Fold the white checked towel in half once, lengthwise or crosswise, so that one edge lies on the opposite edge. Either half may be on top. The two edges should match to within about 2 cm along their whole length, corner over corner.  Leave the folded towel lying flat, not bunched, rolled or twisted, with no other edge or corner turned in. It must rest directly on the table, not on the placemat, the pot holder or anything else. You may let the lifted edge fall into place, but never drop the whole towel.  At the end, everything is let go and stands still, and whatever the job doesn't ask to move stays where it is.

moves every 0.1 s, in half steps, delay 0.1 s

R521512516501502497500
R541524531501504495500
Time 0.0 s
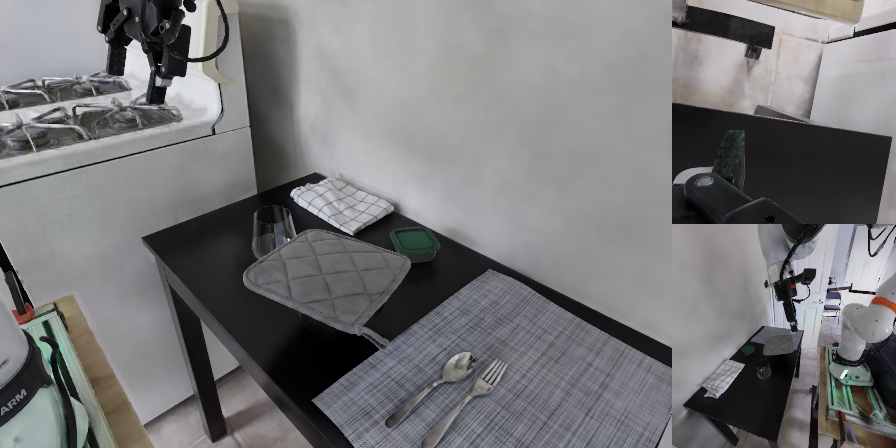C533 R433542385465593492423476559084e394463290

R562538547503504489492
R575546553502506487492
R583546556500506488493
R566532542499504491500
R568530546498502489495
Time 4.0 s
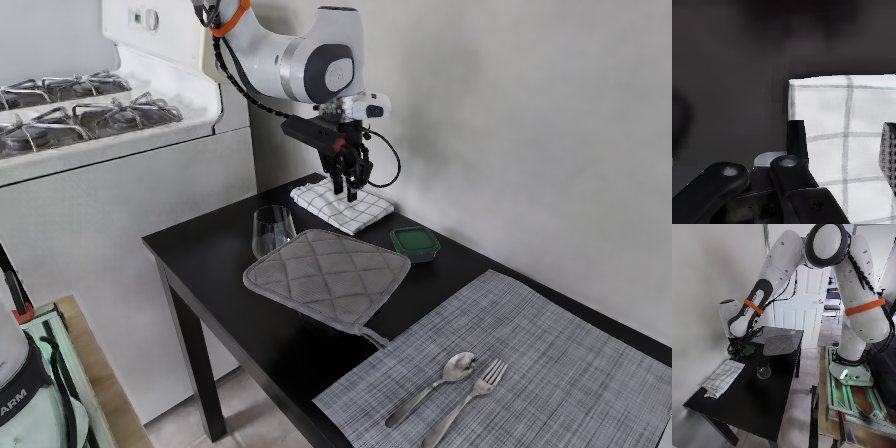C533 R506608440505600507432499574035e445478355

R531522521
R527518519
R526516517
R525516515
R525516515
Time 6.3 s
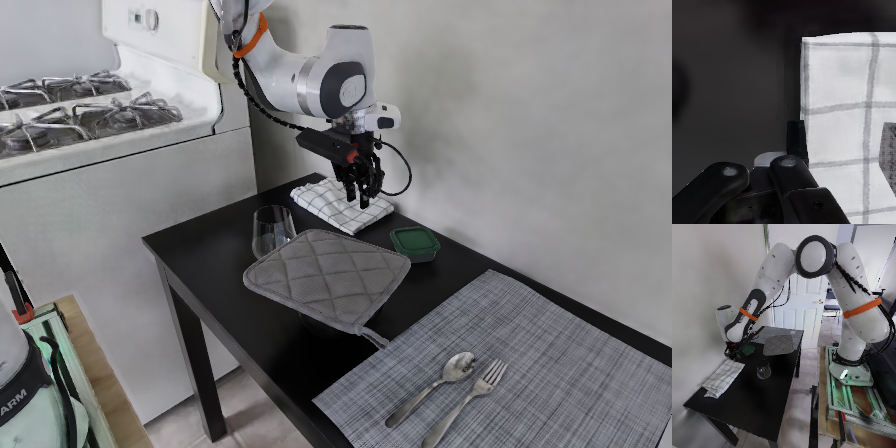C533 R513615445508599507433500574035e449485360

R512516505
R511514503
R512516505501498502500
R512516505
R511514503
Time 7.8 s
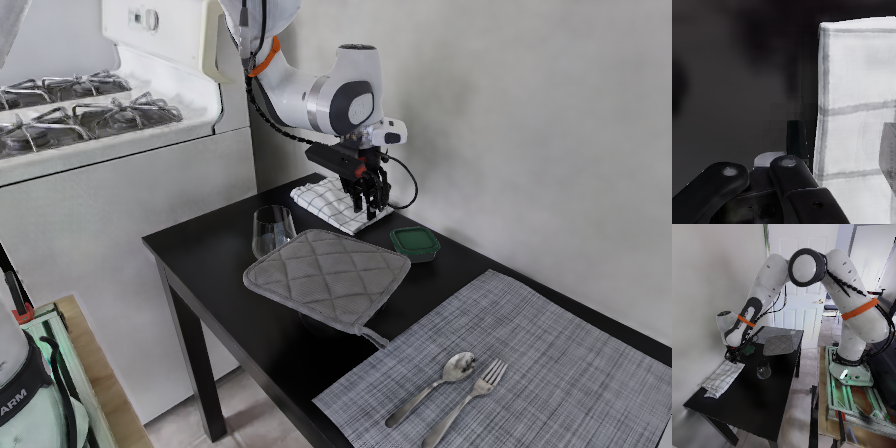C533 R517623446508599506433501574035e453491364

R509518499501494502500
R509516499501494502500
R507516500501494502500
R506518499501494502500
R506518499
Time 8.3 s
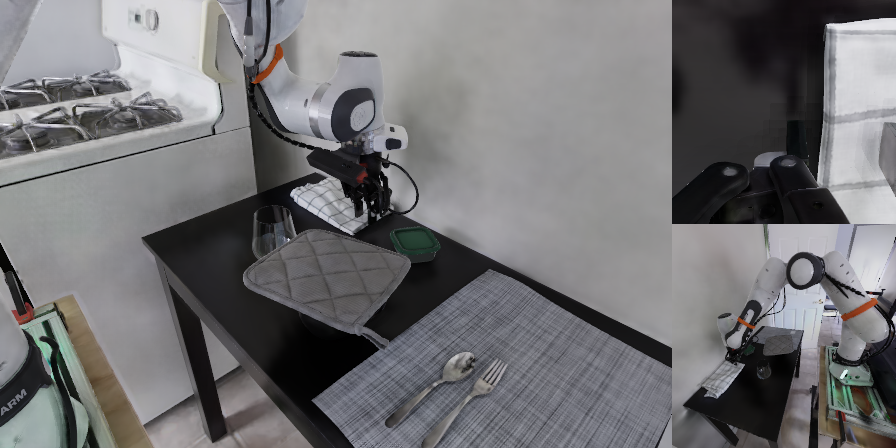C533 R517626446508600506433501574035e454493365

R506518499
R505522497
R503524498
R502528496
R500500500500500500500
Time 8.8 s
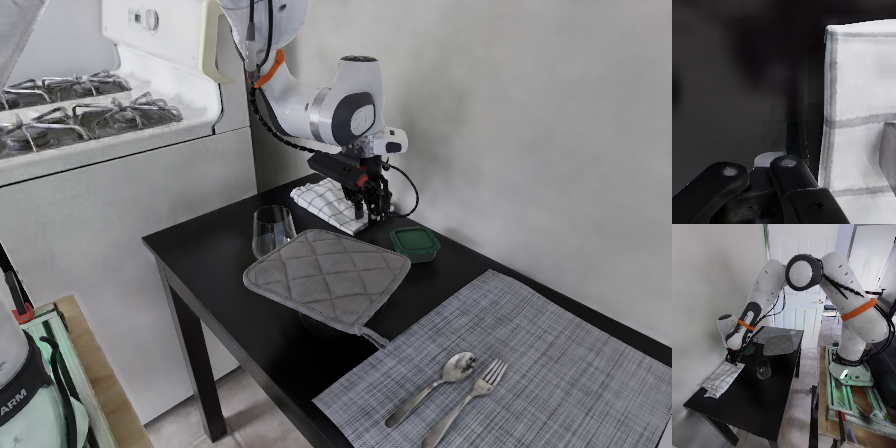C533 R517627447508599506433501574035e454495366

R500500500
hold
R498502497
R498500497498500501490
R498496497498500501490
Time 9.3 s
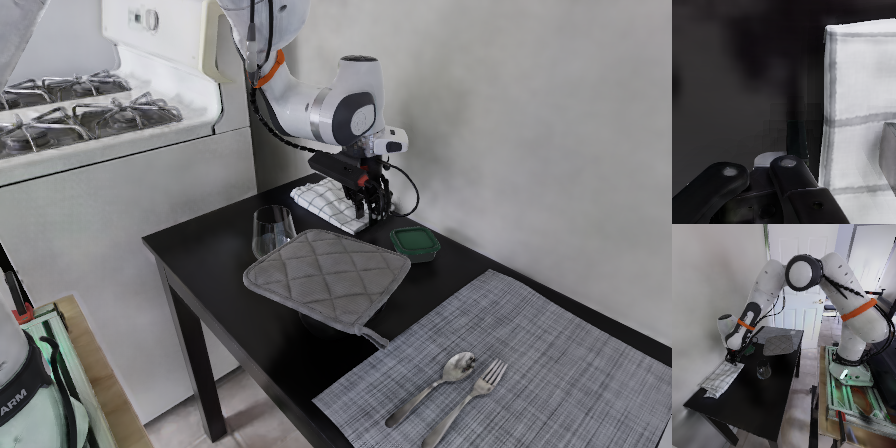C533 R518627447509599507433501574034e454495366

R497496495498500501468
R498498492498500501476
R496498493498500501477
R492500493499500503486
R492500493499500503491
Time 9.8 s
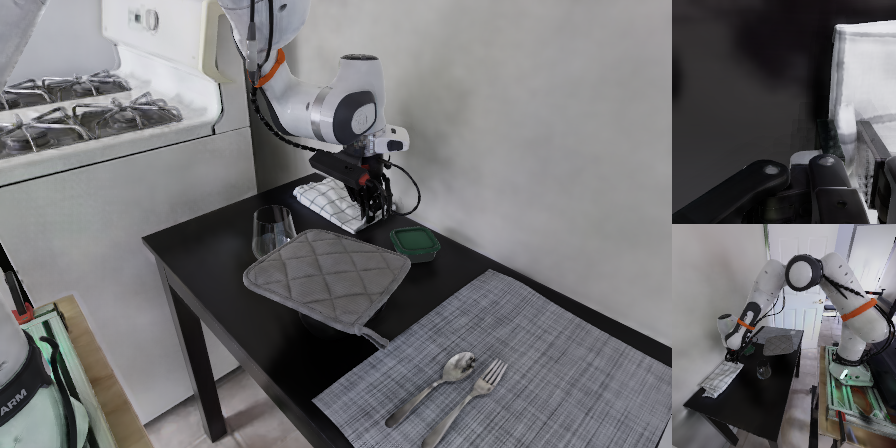C533 R519627447509599507433501574009e454495366

R492500493499500503491
R492500493499500503491
R493500495
R493500495
R493498495
R494498497
R494498497
R496496498
R496496498
R496496498
R496496498
hold
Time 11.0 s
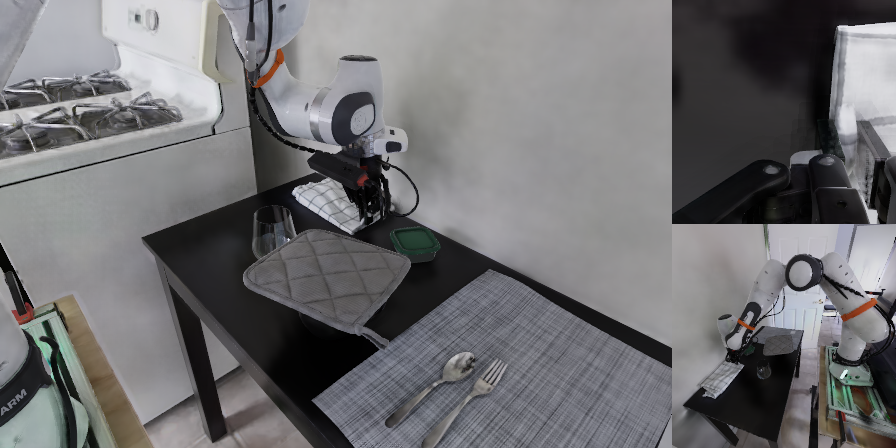C533 R518627447508599506433501574009e454495366

hold
hold
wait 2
R501474497500498500491
R501448495501494502491
R498414492
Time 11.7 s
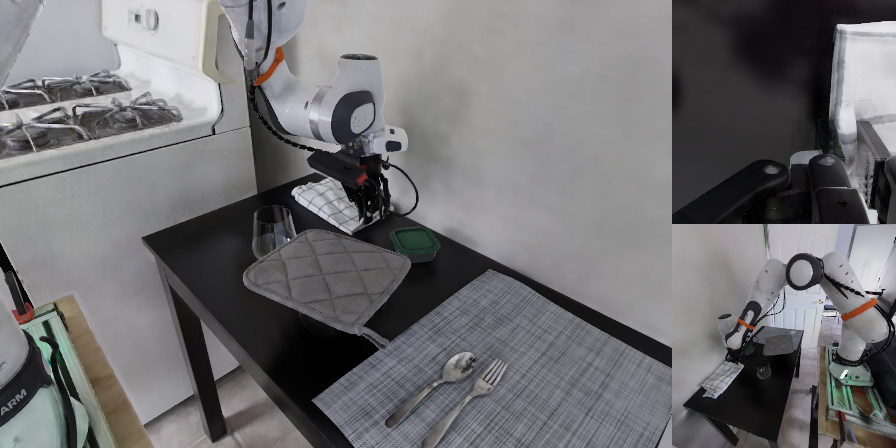C533 R517626446508600506433501574009e453493365

R495390491502496499491
R490378492
R485378495
R478394501497498495491
R475412508494498490491
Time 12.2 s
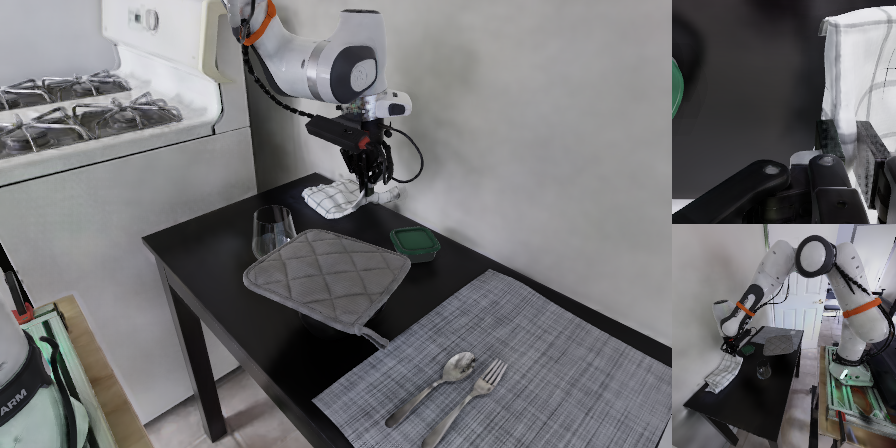C533 R517607446508599507432500573009e449484359

R466444525484498481491
R461470537478500474491
R459494549472500468491
R462508562472500463491
R474518566474500464491
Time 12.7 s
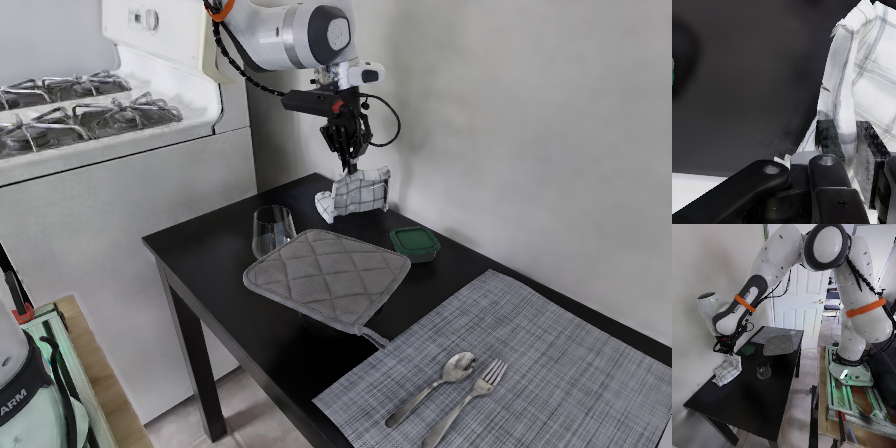C533 R506597450516599497431513571009e441480360

R485526566478502466491
R499528558483502471491
R510526552486502476491
R514522548489500477491
R516518544490500478491
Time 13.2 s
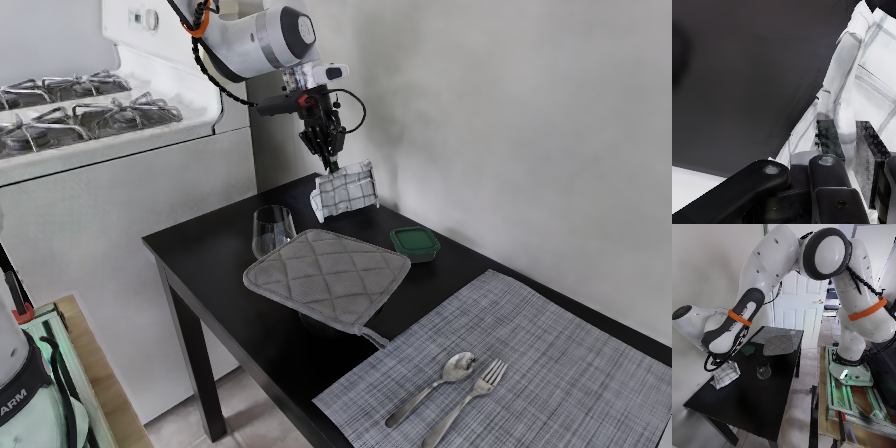C533 R498601456528595485434531568009e435485368

R514518540491500480491
R512518540492500482491
R511516538494500482491
R511514538497500483491
R512512537497498483491
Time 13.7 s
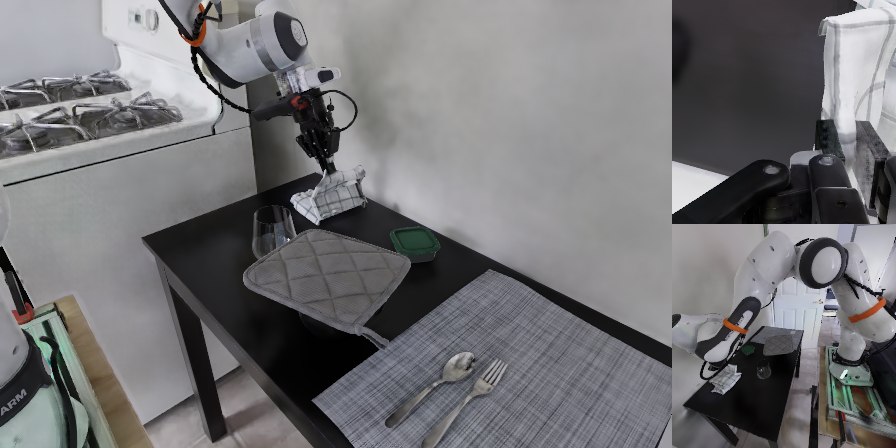C533 R496603459532592480435537567009e434489373

R515508533498498485491
R517506529499498487491
R520502526499500487491
R520502523499500487491
R520502523499500487491
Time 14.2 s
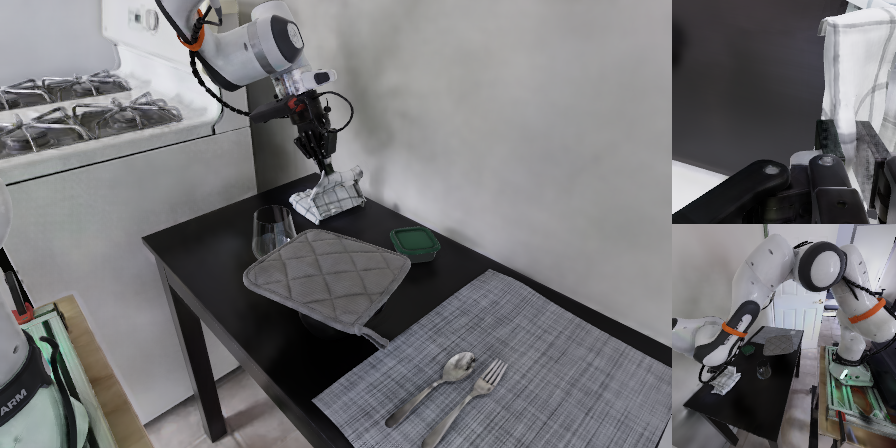C533 R496604461534592479436539566009e433491374

R519502524500498488491
R515504521499498491491
R511504515499500494491
R507502508
R504500502
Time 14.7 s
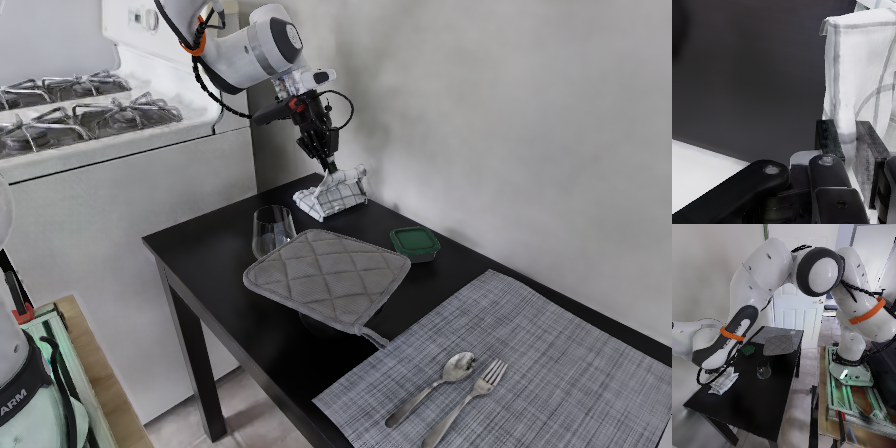C533 R498605464538590479437542566009e432493376

hold
R501496497
R498498497
R498498497
R498500497
R498500497
R498500497
R498500497
R498500497
R498500497
R498500497
R498500497
R498500497
R498500497
R498498497
R496498498
R496498498
R497498499
hold
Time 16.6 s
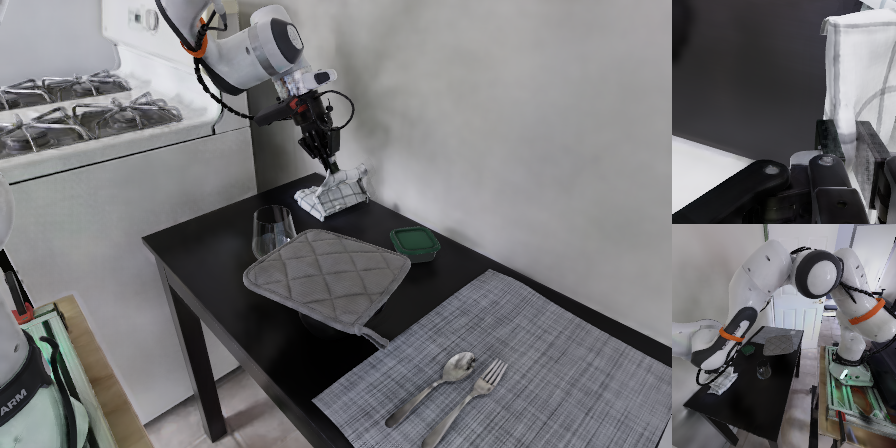C533 R498605464539589478438543566009e432494377

hold
hold
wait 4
R486504515492498491491
R470506532482498481491
R460516547474498471491
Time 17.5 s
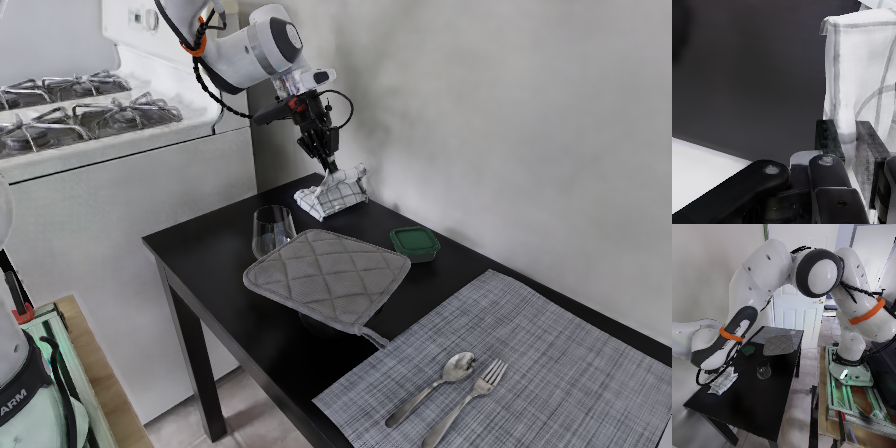C533 R497604463539589477438544565009e432494378

R457526562471500466491
R472532563476500467491
R489536557488502475491
R502536552497502483491
R509530543502502487491
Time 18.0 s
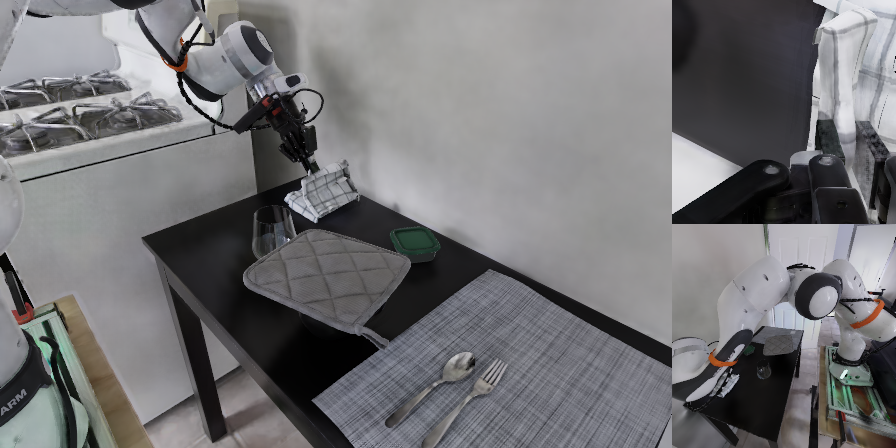C533 R487608469548581466442559556009e425504385

R510526536506502490491
R506524531504502491491
R504526527506502494491
R502530527510502497491
R499532526512502500491
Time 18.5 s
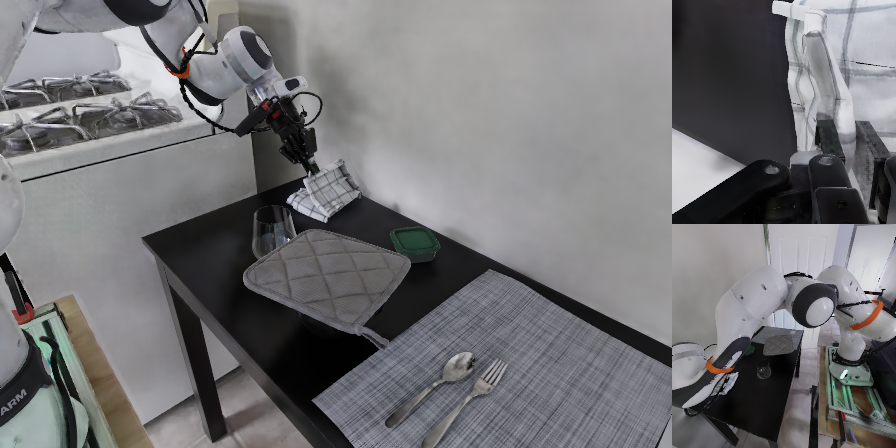C533 R487610472549580467442559557009e425509387

R497534530514502501491
R496532525514502504491
R496528521511502503491
R497524515510502501491
R497520515507504500491
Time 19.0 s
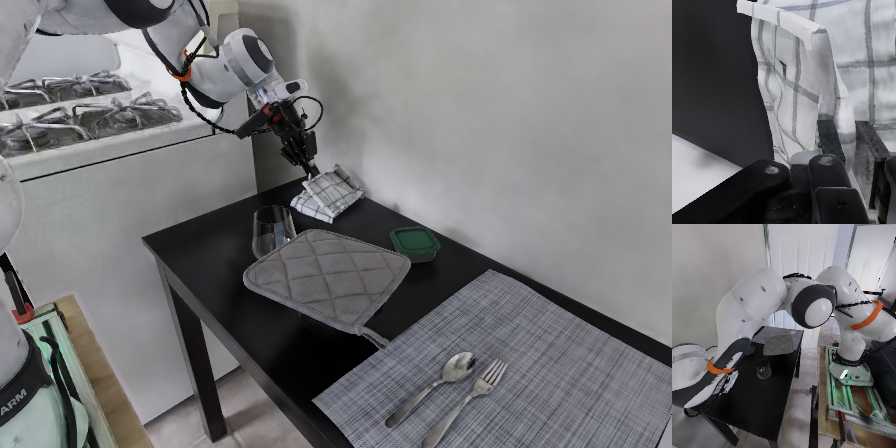C533 R487612474549582470442556558009e426509387

R496520514507504500491
R496518514507504500491
R498516513
R501512509
R501508506
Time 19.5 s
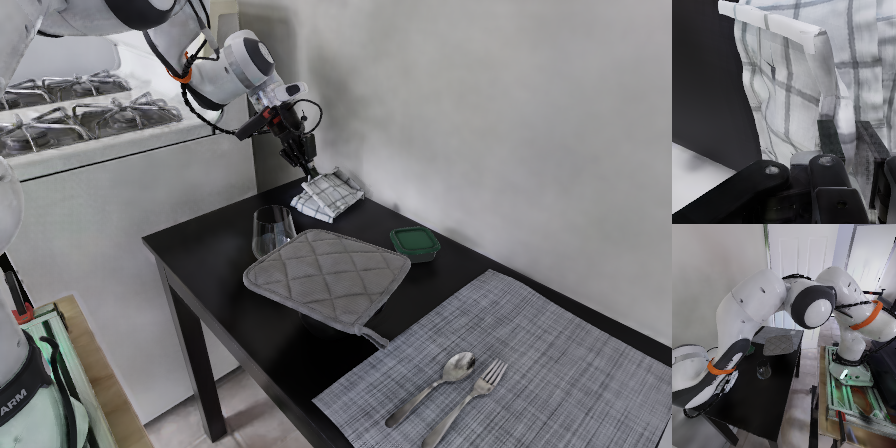C533 R486614475548583471442554561009e426510388

R503504505
R502502503
R502500503
R502500503
hold
hold
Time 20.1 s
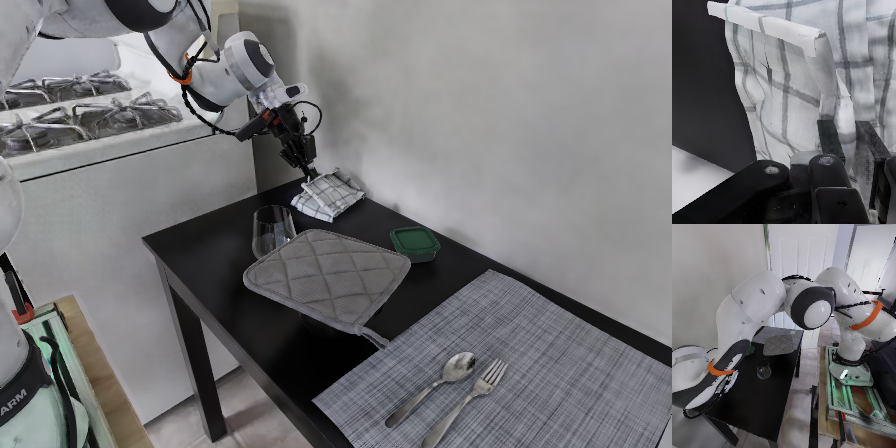C533 R486615476548583472442554562009e426510388

hold
hold
hold
hold
R499500498497498499521
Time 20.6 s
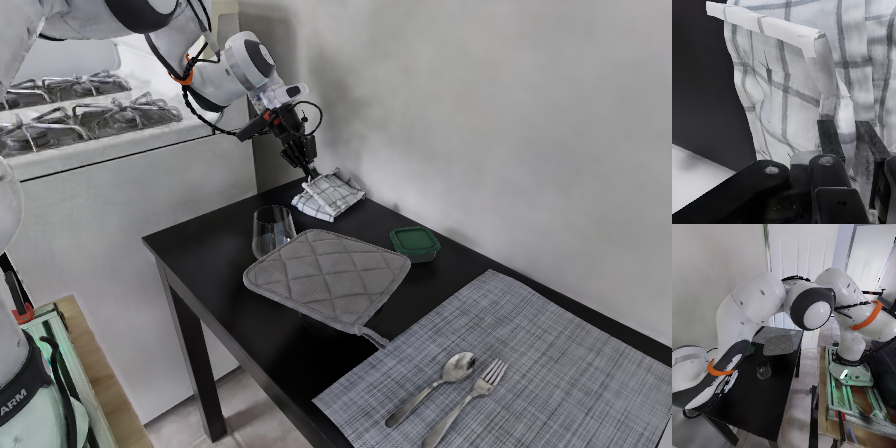C533 R487615476548583472442554562009e426511388

R499500498497498499521
R499500498497498499521
R499496498499498498513
R500494500
R502492499
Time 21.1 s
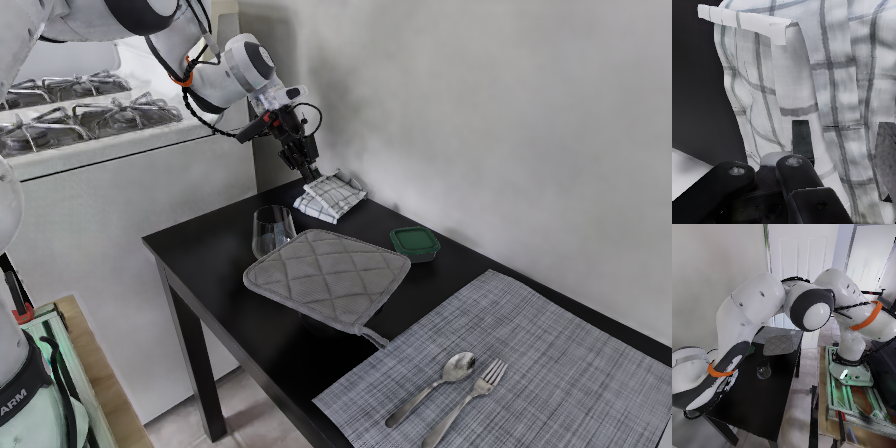C533 R486616476548583472442554561031e426511388

R502492499
R502494499
R501494497
R501494497
R501496497
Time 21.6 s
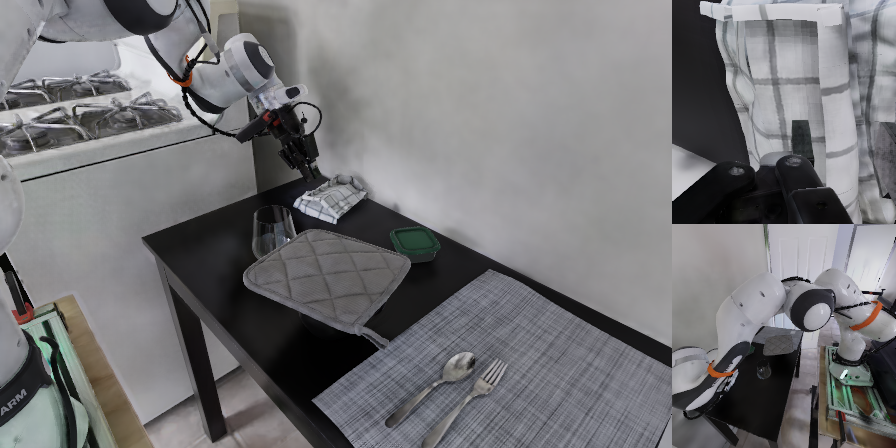C533 R487615476548583472443554561031e426511388

R501496497
R489472504507500508500
R477450511513502514500
R463412508522504526500
R451384499529504538500
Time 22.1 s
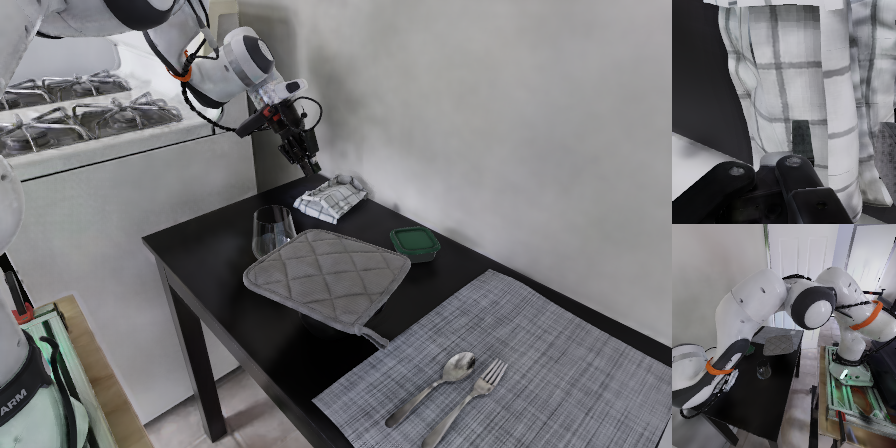C533 R486611478547584475442552563031e426508386

R454366476533504545500
R459356457537506548500
R468400454526504536500
R471446459516502523500
R471490471508500514500
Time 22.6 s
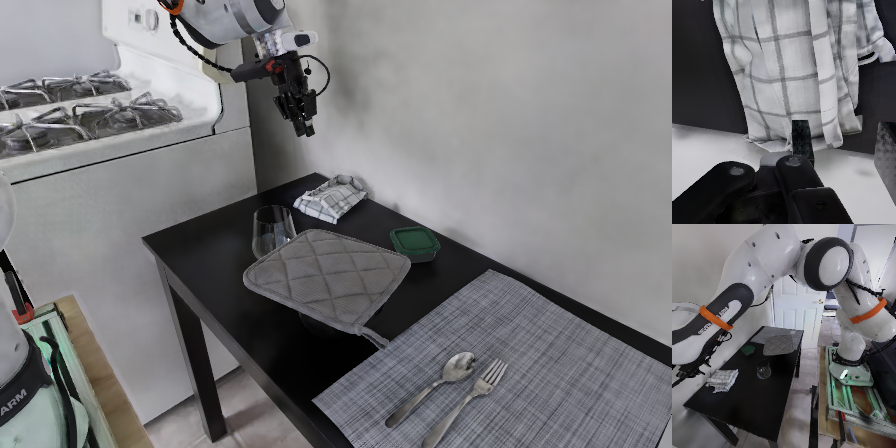C533 R482587478527596491435526572031e429489374

R472516484503500510500
R477520493502500508500
R485514497503502505500
R492506498
hold
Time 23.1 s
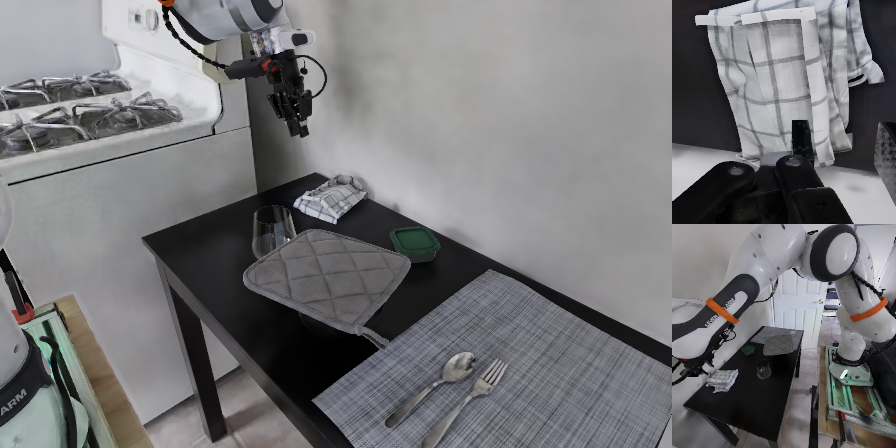C533 R479587475524597492434522571031e429485371

R499494498
R500494500
hold
hold
hold
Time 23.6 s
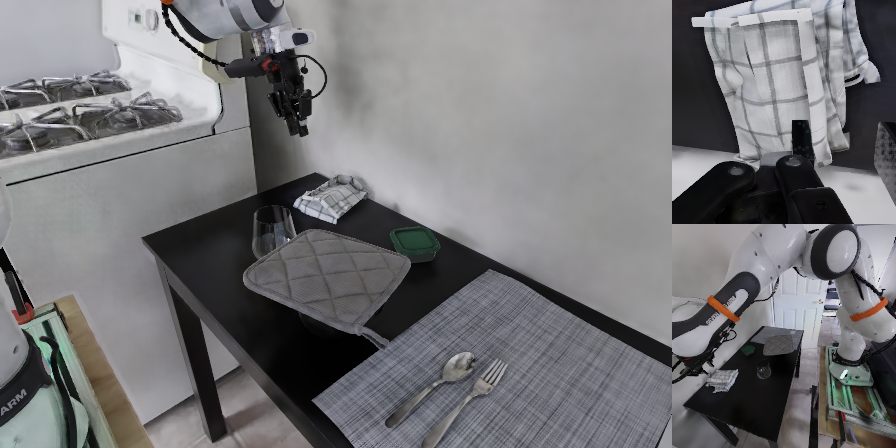C533 R479587475523597493434521572031e430484370

hold
hold
hold
hold
hold
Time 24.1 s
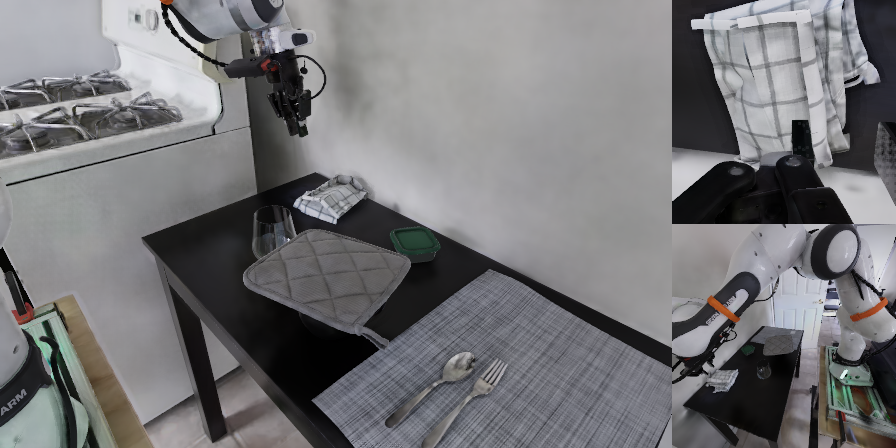C533 R479587475523597493434521573031e430484370

hold
hold
hold
hold
hold
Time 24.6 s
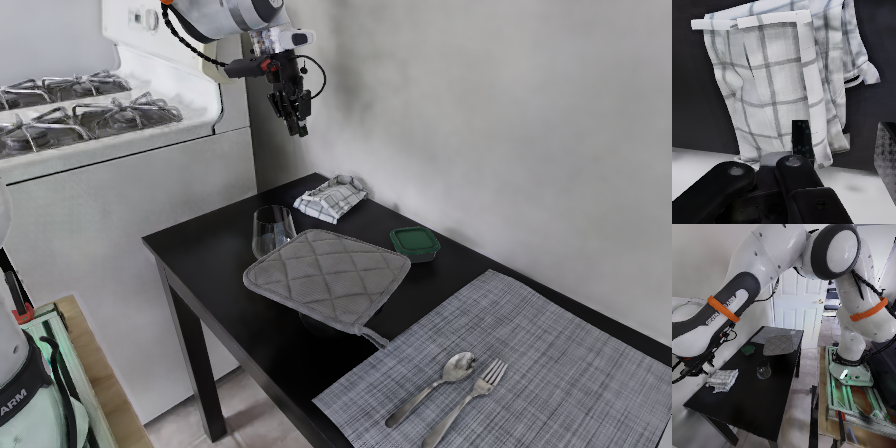C533 R479587475523597493434520573031e430484370

hold
hold
hold
hold
hold
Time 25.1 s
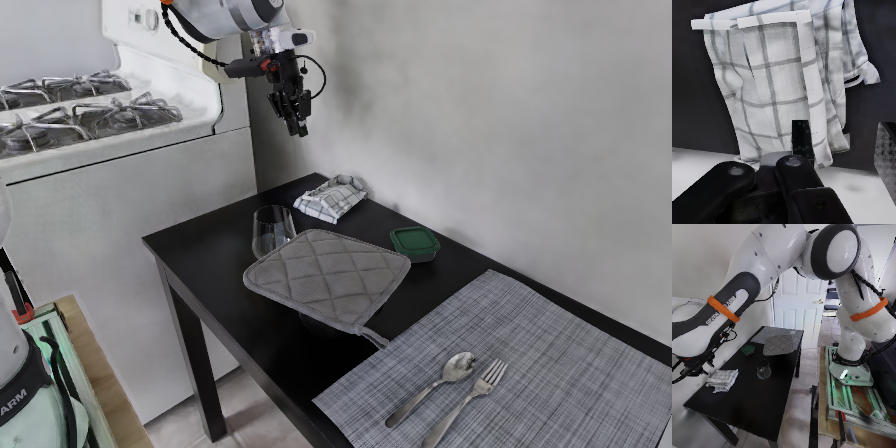C533 R479587475523597493434520573031e430484370

done
